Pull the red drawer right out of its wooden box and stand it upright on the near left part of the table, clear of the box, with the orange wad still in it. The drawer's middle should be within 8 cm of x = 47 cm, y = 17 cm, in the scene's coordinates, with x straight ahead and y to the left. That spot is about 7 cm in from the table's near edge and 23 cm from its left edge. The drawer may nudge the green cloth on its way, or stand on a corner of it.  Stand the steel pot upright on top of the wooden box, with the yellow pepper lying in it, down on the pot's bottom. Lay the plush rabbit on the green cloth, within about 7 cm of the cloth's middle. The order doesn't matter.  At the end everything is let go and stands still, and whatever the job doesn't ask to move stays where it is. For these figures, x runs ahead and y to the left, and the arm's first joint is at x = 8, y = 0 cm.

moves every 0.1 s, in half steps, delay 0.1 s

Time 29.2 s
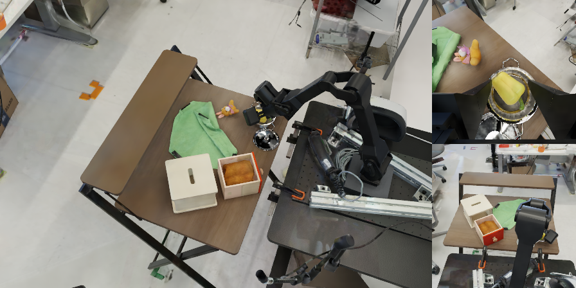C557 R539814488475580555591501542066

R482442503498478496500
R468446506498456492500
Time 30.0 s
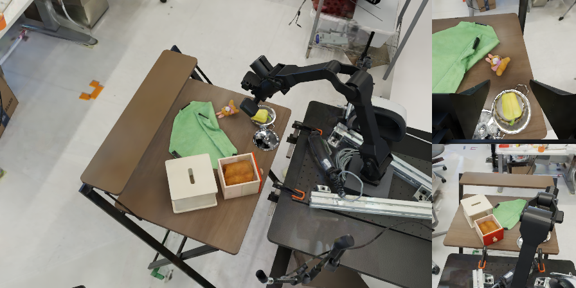C557 R525802492456585528548496588071

R451502511495434490500
R449502511495434490500
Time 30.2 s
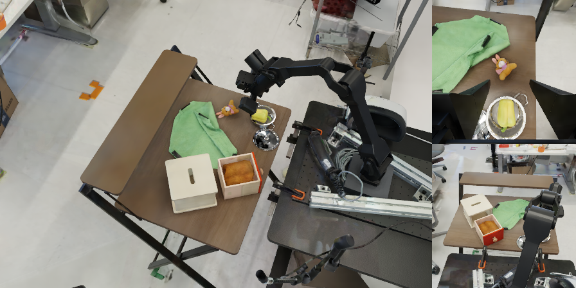C557 R520802493454587516527497596071

R453502511496446492500
R459502511498456492500
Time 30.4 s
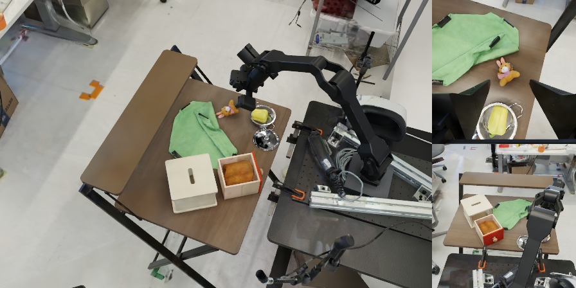C557 R515803494455589504505498600071

R476502505500478496500
R492502502500492498500
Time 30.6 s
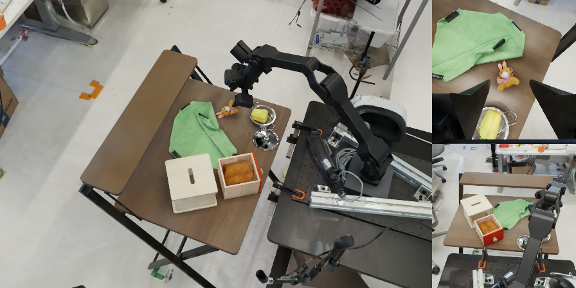C557 R511803495457590497492499600071

R502502500
R500500500
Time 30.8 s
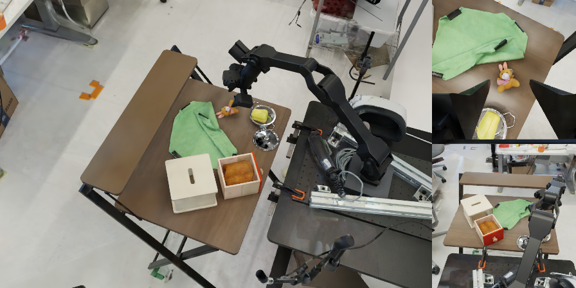C557 R511804495457590497490499600071

hold
hold
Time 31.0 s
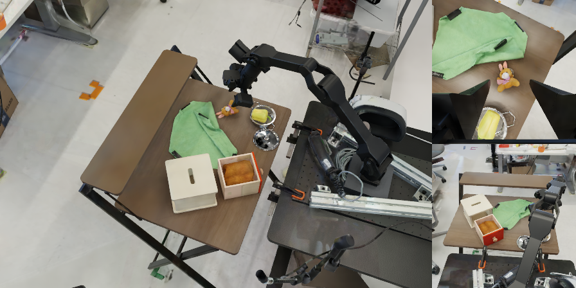C557 R511803495457590496490499600071

hold
R496528498500492500500
R492556495500482500500
R490570493500482500500
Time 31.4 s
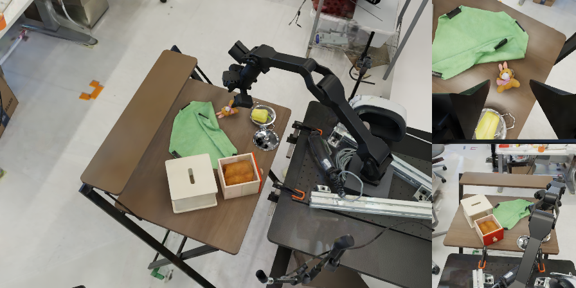C557 R510807495457590495487499599071

R490568495500486500500
R490550499500494500500
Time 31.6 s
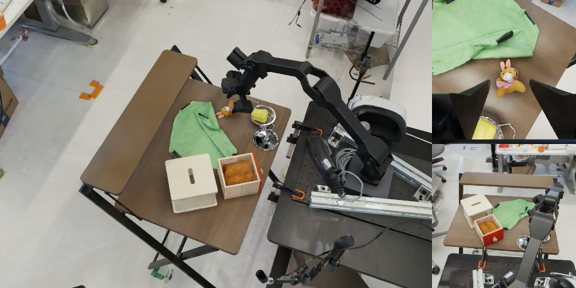C557 R509815494458590492480499598071

R492540497
R496520498
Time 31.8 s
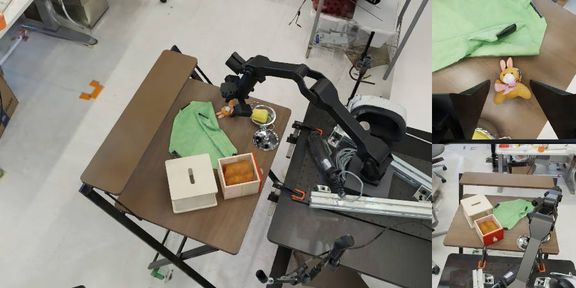C557 R509819494458590491479500598071

R498506500
hold
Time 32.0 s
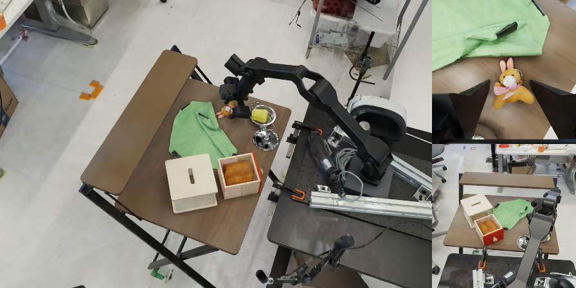C557 R508820493458590491479499598071

hold
hold
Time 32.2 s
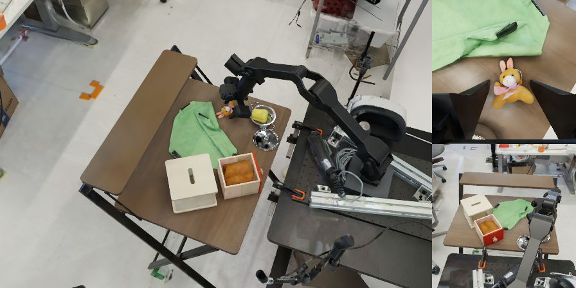C557 R508820494458590491479499598071

hold
R500500500500500500495
R500500500500500500495
